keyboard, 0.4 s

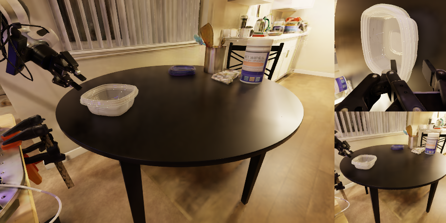R -322 156 526, 76 62 -18, -61 78 14, 42. Camera 248, -1 47 88, 100 2 0

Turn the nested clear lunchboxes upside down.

> a5 f12 w1 k3 l14 x1
